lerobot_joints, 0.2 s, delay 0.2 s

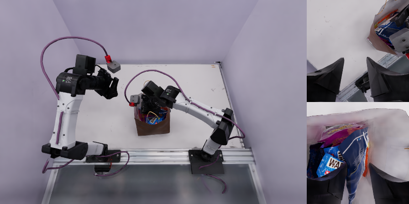R joints 57 97 93 -57 -4 -33, 220 23 211, 20 45 -87, 98 -3 21, 50. L joints -12 77 108 -84 19 22, 246 209 357, 49 -43 -75, -65 -76 1, 53. Camera -163 14 969, 49 -1 -87, -1 -100 1
{"right_j1.pos": 56.8, "right_j2.pos": 96.6, "right_j3.pos": 93.2, "right_j4.pos": -57.1, "right_j5.pos": -4.2, "right_j6.pos": -33.1, "right_grip.pos": 56, "left_j1.pos": -12.4, "left_j2.pos": 77.1, "left_j3.pos": 108.4, "left_j4.pos": -83.9, "left_j5.pos": 18.6, "left_j6.pos": 21.6, "left_grip.pos": 60}

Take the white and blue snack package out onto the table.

{"right_j1.pos": 56.2, "right_j2.pos": 90.9, "right_j3.pos": 82.5, "right_j4.pos": -43.5, "right_j5.pos": -3.2, "right_j6.pos": -29.9, "right_grip.pos": 55, "left_j1.pos": -12.4, "left_j2.pos": 77.1, "left_j3.pos": 108.4, "left_j4.pos": -83.9, "left_j5.pos": 18.6, "left_j6.pos": 21.6, "left_grip.pos": 60}
